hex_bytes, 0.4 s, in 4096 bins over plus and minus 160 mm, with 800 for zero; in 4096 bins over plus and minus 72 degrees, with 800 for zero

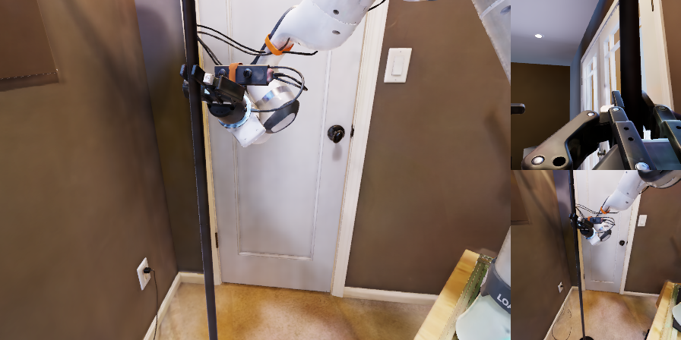R -110 40 508, -34 -54 -77, -92 1 40, 21. Camera 1224, -1 40 91, 100 1 0

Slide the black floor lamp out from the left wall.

7F76E281192C7F28A8FEC
